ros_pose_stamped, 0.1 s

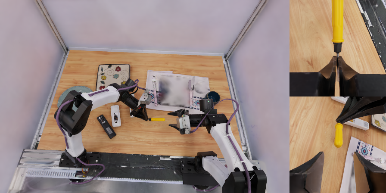R 189 -142 155, 5 93 -36, 85 16 51, 46. L 215 -24 95, -43 -82 -38, -90 32 31, 3. Camera -106 -17 937, 47 1 -88, 4 -100 1
right_pose: {position: {x: 0.1886, y: -0.1416, z: 0.1551}, orientation: {x: -0.410, y: -0.715, z: -0.504, w: 0.257}}
right_gripper: {position: 0.0459}
left_pose: {position: {x: 0.2148, y: -0.0237, z: 0.0945}, orientation: {x: 0.545, y: -0.627, z: 0.205, w: 0.518}}
left_gripper: {position: 0.0032}

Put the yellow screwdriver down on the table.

right_gripper: {position: 0.0458}
left_gripper: {position: 0.0000}
